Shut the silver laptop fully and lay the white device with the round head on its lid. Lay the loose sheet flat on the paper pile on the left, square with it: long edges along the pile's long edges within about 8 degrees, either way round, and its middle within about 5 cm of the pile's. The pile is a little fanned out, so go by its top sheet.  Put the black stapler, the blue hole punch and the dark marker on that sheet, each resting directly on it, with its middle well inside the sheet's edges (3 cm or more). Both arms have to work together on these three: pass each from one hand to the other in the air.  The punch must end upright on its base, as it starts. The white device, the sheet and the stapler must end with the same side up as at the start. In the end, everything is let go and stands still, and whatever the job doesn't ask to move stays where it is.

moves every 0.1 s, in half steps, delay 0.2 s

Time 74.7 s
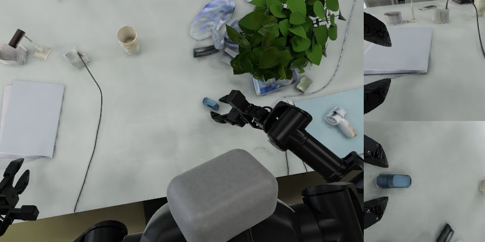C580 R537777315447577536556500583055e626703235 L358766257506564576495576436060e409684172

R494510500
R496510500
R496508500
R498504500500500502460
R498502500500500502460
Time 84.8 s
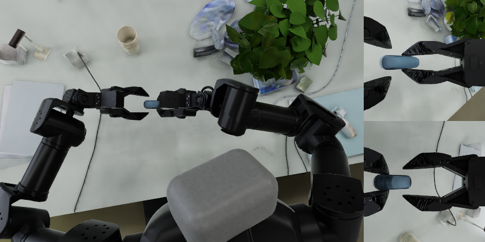C580 R482740308436576515503483599028e597697276 L476739307571570510497517401052e405688218

L506504502
L506504500500500500460
L502502502500500500460
L502500502500500500460
L502500500500500500473
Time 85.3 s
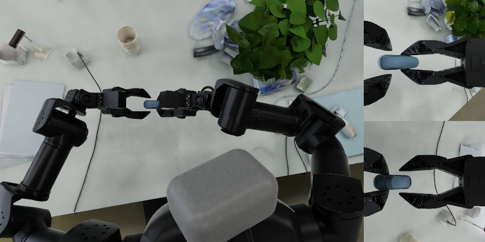C580 R482740308436576514503483599028e597697276 L477740307571570510497517401028e405689218

L502500500500500500473
L500500500500500500473
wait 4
R500500500502500500514
hold
hold
R502504500498500500493
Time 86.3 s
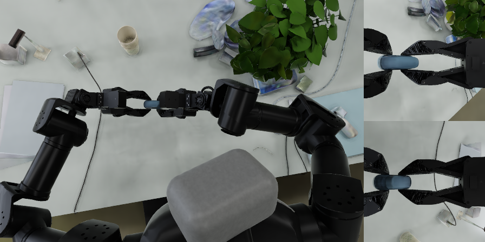C580 R482740308436576515503483598032e597697276 L477740307571570510497517401028e405689218

R502504500498500500489
R502504500500502498490
hold
hold
hold
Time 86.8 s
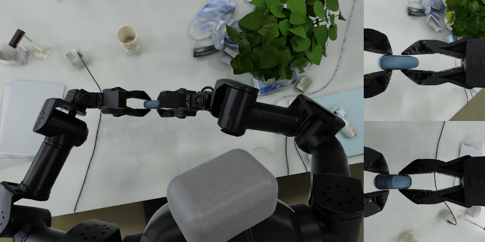C580 R483740308437576515503483598029e597697276 L477740308571570510497517402028e405689218

hold
hold
R500500500500500500513
R500498500500500500513
R506494498500500500518
R512488499500500500512
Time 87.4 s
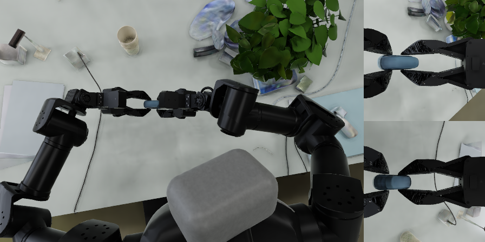C580 R482740308437576515503483598034e597697276 L477740308571570510497517402028e405689218

R526476498500500500508
R538466495
R548466505
R555474516500498496500
R555496538503498490500e545454519
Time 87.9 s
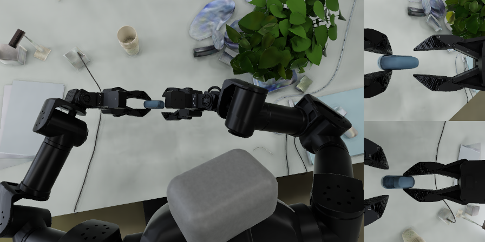C580 R488735307437576515503483598049e601695276 L477740308571570510497517401028e405689218

R548508554505498488500
R541516549503500490500
R537524549503500490500
R536532553503500488500
R542538561503500486500
